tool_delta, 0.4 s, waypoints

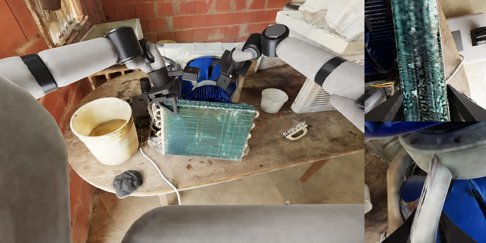R 172 380 626, -4 88 48, -86 -27 43, 22. L -28 364 425, 37 92 -14, -20 -7 -98, 44. Base. Camera 612, -2 71 70, 100 2 0

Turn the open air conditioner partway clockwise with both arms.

R493476502506499501478 L486484474508497498456 B498519480
